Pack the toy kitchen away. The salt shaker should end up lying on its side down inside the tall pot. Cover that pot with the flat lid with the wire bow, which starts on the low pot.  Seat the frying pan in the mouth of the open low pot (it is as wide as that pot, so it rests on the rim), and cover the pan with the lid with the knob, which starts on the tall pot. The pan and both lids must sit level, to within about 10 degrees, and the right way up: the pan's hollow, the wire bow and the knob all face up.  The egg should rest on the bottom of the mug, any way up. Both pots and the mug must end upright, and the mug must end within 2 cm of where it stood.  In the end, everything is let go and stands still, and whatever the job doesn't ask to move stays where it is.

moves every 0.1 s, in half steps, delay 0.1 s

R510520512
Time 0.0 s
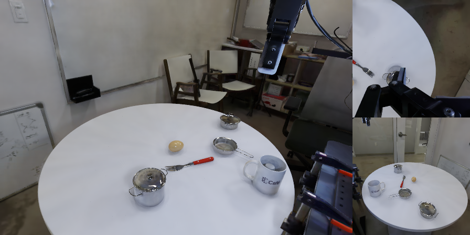C528 R534522323490599488461485409088e653425302

R519542521500498500500
R537580543500496500500
R547610562501492503500
R551632577501490503500
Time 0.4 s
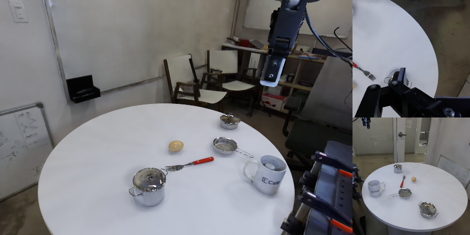C528 R538531326491599487462485409088e652425303

R549644581502488501500
R535646582503484499500
R519648581503482499500
R494646578504478497500
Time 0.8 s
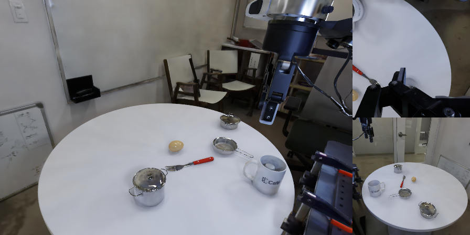C528 R545552337491599487468485407088e642423309

R477644578504476497500
R451636571504474496500
R428628567504472496500
R402616561506472496500
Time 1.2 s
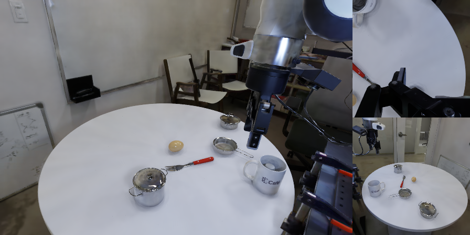C528 R543571346494599489479488403088e620423319

R389606556506470496500
R376592550508470497500
R368582545508470497500
R360568537508470497500
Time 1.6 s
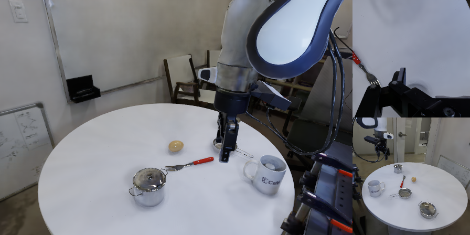C528 R528584353498600492492491401088e598431328

R356560533509470500500
R357552531510470498500
R360546528508470497500
R363542527509472496500
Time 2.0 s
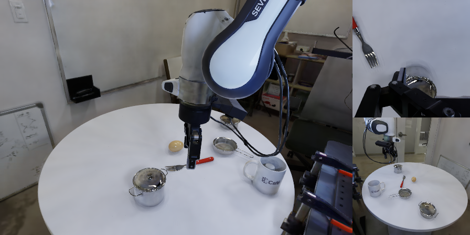C528 R508591356498600495506496400088e583440332

R363540527509472496500
R384534527509476496500
R401530524506480496500
R436520520504486496500
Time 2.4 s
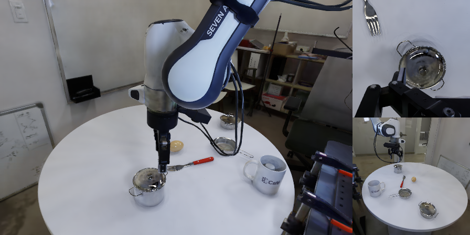C528 R491596357498600498517499402088e573449333

R464512518504490497500
R483504516504494497500
R491498513504494497500
R495494511504496497500
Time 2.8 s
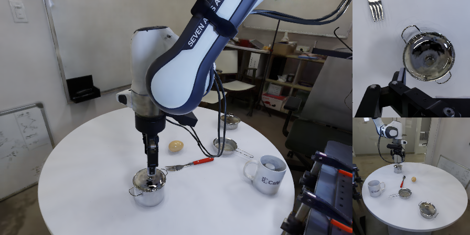C528 R487598358499600499520499402088e570454334

R496494509504496497500
R496494507
R498498504
hold
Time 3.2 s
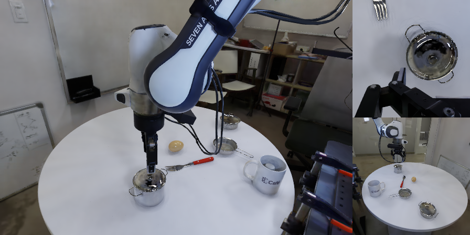C528 R487597359500600500521500402088e570454334

hold
hold
hold
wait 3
R494526499500500500460
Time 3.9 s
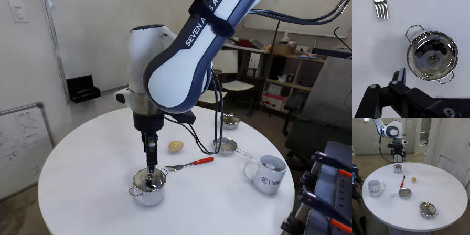C528 R487598360500600500521500402088e569455333

R490552497500500500460
R495566497500500500460
R497570496499500502461
R495550497500500504470
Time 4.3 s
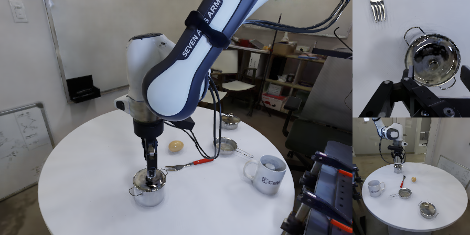C528 R488605359502600500522499402057e567458334

R491528500500500504479
R488508501500500504488
R487498500
R489496499
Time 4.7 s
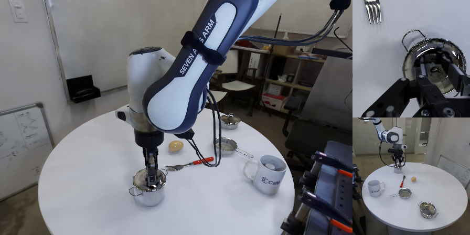C528 R487608359502600500522499402036e565461334

R494498499
R496498498
hold
hold
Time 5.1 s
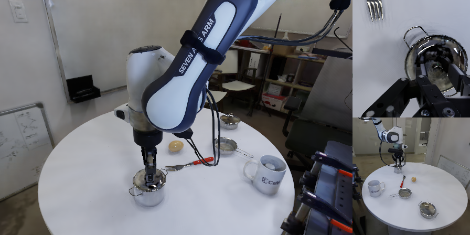C528 R486608359501600500522500402036e565461334

R502500496
R502500496
R504502497
R505502498
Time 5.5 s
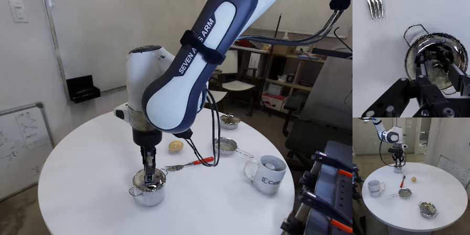C528 R486608359500600500522500402036e565461335

R504500500
hold
hold
hold
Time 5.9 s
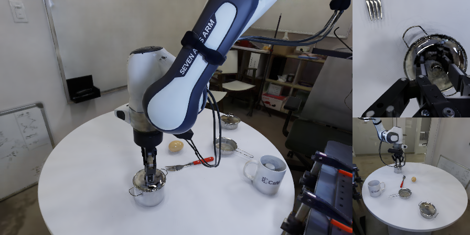C528 R486608359500600500522500402036e565461335

hold
hold
hold
R501498498500500500464
R501498498500500500464
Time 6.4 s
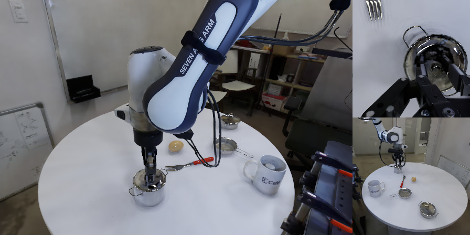C528 R486608359500600500522500402033e565461335

R500498500500500500467
R500498500500500500477
R500498500500500500486
R500498500500500500486
